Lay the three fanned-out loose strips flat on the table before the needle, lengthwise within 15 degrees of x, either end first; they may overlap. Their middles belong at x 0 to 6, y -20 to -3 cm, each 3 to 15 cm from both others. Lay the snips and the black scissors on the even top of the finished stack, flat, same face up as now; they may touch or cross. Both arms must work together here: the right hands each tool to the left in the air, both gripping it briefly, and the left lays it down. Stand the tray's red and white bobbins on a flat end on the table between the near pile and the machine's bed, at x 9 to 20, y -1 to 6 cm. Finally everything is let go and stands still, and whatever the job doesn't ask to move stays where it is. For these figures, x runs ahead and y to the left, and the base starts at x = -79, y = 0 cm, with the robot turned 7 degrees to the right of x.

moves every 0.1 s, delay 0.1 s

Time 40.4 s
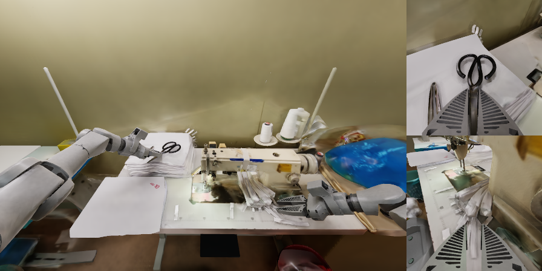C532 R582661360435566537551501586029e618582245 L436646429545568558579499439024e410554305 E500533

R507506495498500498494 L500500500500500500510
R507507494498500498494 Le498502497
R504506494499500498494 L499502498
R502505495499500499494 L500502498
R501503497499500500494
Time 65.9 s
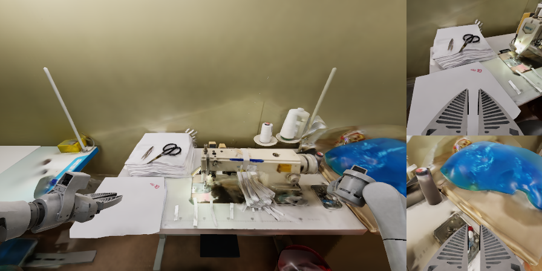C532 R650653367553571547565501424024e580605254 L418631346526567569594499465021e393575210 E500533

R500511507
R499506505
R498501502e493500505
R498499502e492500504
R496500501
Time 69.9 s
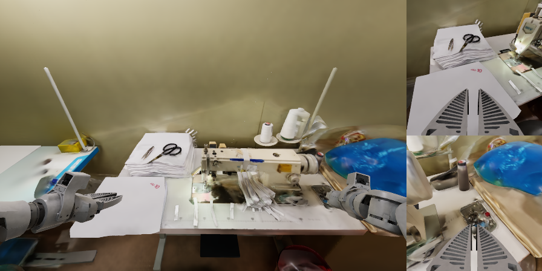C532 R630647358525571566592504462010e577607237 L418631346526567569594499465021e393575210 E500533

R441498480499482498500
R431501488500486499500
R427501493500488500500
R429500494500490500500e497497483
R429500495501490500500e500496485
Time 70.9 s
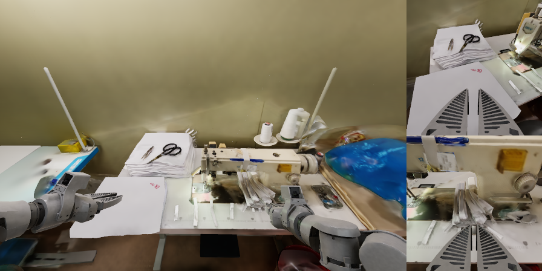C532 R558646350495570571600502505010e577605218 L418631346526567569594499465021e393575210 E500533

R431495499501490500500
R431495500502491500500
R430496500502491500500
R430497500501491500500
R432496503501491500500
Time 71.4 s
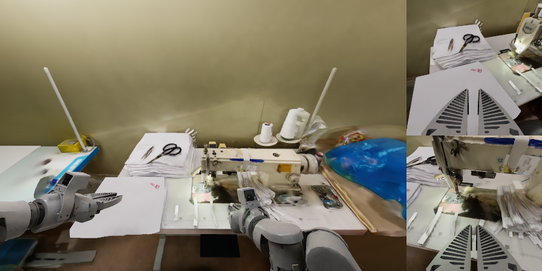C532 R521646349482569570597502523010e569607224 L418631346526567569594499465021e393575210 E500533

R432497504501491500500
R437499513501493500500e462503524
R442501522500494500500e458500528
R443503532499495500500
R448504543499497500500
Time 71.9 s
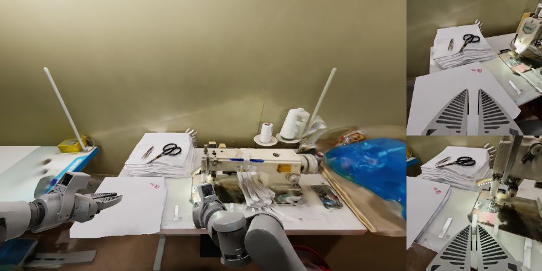C532 R491647357474570567594501534010e553608239 L418631346526567569594499465021e393575210 E500533

R454504552499499500500
R458504556499499500500
R465505549
R472506541500500500500
R483513527e488488523
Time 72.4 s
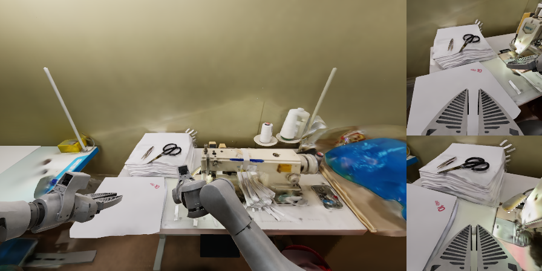C532 R473653381474572565594502535010e540602260 L418631346526567569594499465021e393575210 E500533

R489518517
R494518508
R497512504
R498509501
R498508499
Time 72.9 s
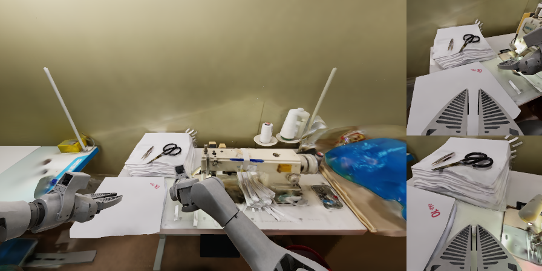C532 R470660386474571565594502535010e538600265 L418631346526567569594499465021e393575210 E500533

R499505499
R499502499
R498501499
R498501499
R498500499
hold
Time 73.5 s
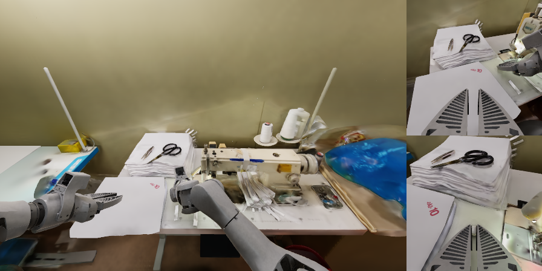C532 R470661386474571565594502535010e538600265 L418631346526567569594499465021e393575210 E500533

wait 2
R500501500
R500503500
R500503499500500500514
R500501500500500500514
R500501500499500500508
hold
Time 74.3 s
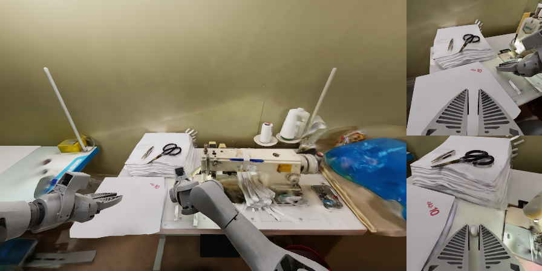C532 R470662386474571565594502535022e538600265 L418631346526567569594499465021e393575210 E500533

hold
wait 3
R501494498
R502488496
R504478491
R507474486
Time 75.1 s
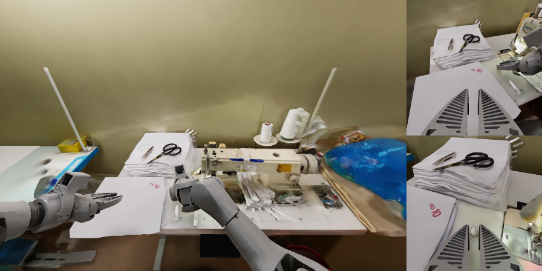C532 R471656385474572565593502536022e539601263 L418631346526567569594499465021e393575210 E500533

R515478473501500500500
R523484463
R533491451501500500500
R538492444502500500500
R544496444
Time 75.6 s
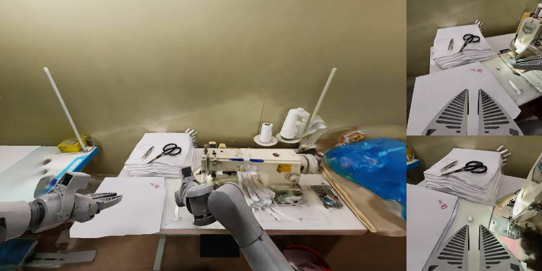C532 R482645366473569567593502536022e547606248 L418631346526567569594499465021e393575210 E500533

R548498449501499500500
R553499459501498500500
R556501465500497500500
R561504476500495499500
R565506483500494499500
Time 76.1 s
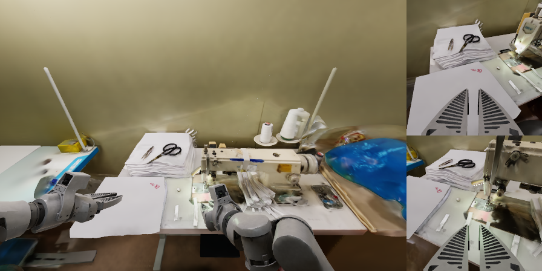C532 R509643349469567567592503540022e572606228 L418631346526567569594499465021e393575210 E500533

R568506490500494499500
R567508491499493498500
R568509492499493498505e571455479
R568511491499493499505e560450475
R567513490498493499500
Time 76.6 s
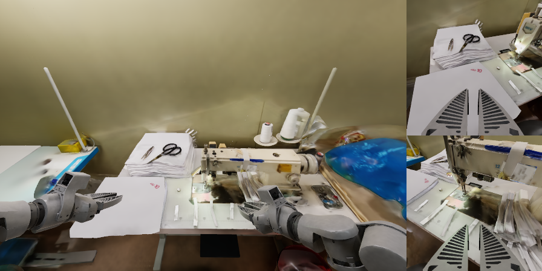C532 R546643349462566565587501550026e605592219 L418631346526567569594499465021e393575210 E500533

R567515489498493499500
R565514491498493499500
R561514491498494499500
R543515497499496499500
R526518502499497500500
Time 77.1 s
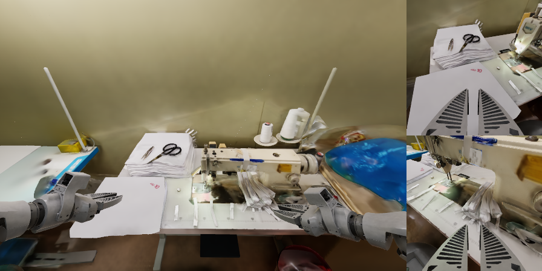C532 R576648347456568559581501558026e617577213 L418631346526567569594499465021e393575210 E500533

R509520509
R500519515e496512515
R497512515e496511512
R496506512
R498503507
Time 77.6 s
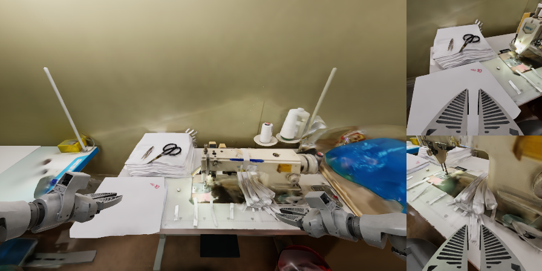C532 R577657350455568558580503560026e618579217 L418631346526567569594499465021e393575210 E500533

R500500504
hold
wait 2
R497503504501500500500
R493505507502501500500
R492504512503502500500
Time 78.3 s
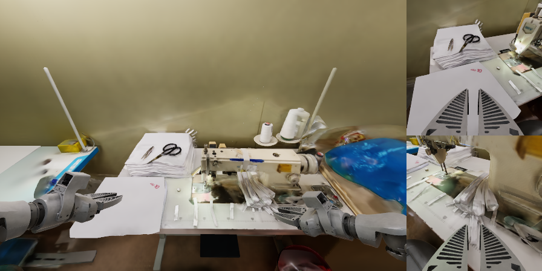C532 R576658352455567559580502559026e617581219 L418631346526567569594499465021e393575210 E500533

R490504513503502501500
R494503510502502501500
R498503506
R500504501
R502504499499501499500
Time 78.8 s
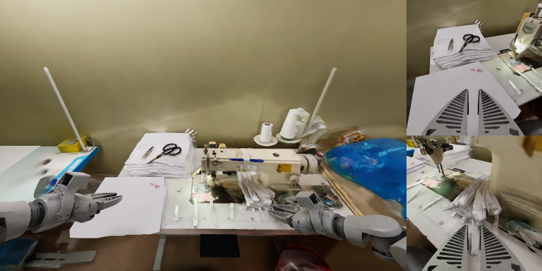C532 R573660356456566561582501558026e615583220 L418631346526567569594499465021e393575210 E500533

R503505496498501499495
R503506493498500499495
R503506493498500499494
R504506492498500499500
R503503495498500499494
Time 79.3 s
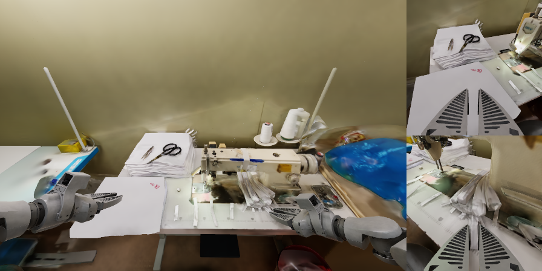C532 R575662354457568560582501557018e615583220 L418631346526567569594499465021e393575210 E500533

R502502497499500499494
R502502498499500500494
R502502498499500500495
R503501499500500500495
R503501499500501500495
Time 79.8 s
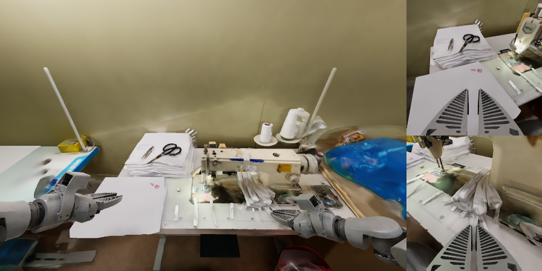C532 R575663353457568559582501558008e615583219 L418631346526567569594499465021e393575210 E500533

R503501499500501499495
R501502499499500499495
R501501499499500500507
hold
hold
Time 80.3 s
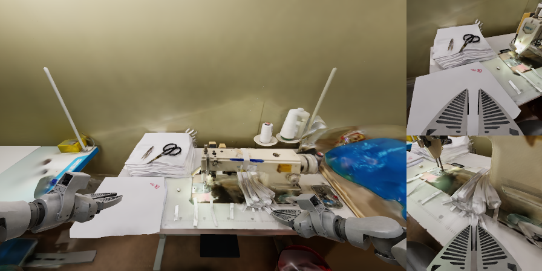C532 R575663353458568559582501557008e615582219 L418631346526567569594499465021e393575210 E500533

hold
R502497497
R504493494501500501500
R503491487
R503491482
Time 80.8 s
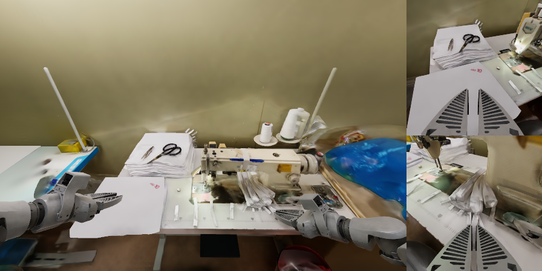C532 R578660351458568560582501557008e615582217 L418631346526567569594499465021e393575210 E500533

R488490485500501501500
R472489489500503501500
R465491494500505500500
R463495496500505500500
R461496498501505501500
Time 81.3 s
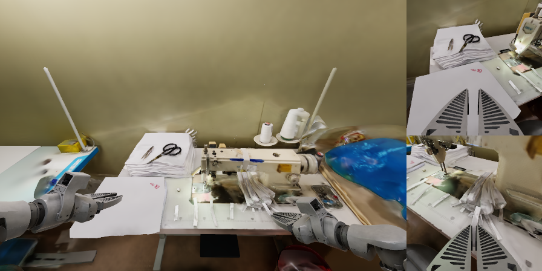C532 R567657346462569562586501551008e612582212 L418631346526567569594499465021e393575210 E500533

R464495501501505501500
R466494502501505501500
R468493503501505501500e477520501
R469494503501505502500e475521502
R470494504501505501500
